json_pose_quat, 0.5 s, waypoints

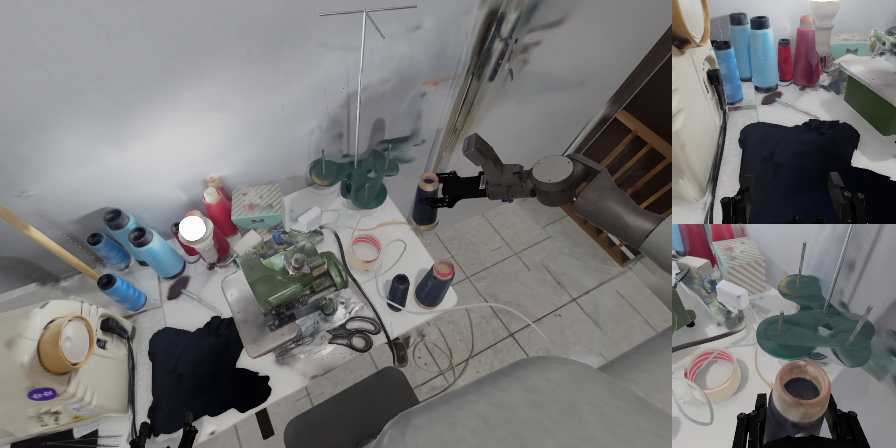R 464 -350 177, 62 57 -54, 70 -71 6, 53. L 265 341 107, 93 -25 -26, -26 -97 0, 70. Camera 123 65 815, 47 -23 -85, -44 -90 0
{"right": {"position": [0.464, -0.350, 0.177], "rotation": [0.157, -0.808, -0.346, -0.452], "gripper": 0.053}, "left": {"position": [0.265, 0.341, 0.107], "rotation": [0.080, 0.786, -0.102, 0.604], "gripper": 0.070}}

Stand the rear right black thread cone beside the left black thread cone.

{"right": {"position": [0.387, -0.281, 0.141], "rotation": [0.217, -0.777, -0.350, -0.477], "gripper": 0.035}}
